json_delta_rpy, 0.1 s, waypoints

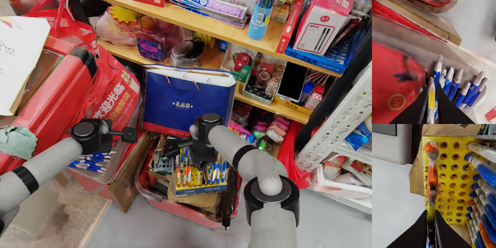R 460 -142 52, -34 -1 -94, 93 16 -34, 8. L 519 162 58, 3 5 -100, -100 -4 -4, 10. Camera 101 -82 970, 49 -1 -87, 1 -100 2

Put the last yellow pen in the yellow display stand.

{"right": {"position": {"x": -0.3, "y": 0.9, "z": 0.3}, "rotation": {"roll": -0.1, "pitch": 0.2, "yaw": -0.2}, "grip": 0.02}, "left": {"position": {"x": 2.5, "y": -1.0, "z": -3.5}, "rotation": {"roll": 0.7, "pitch": -1.0, "yaw": -1.0}, "grip": 0.10}}
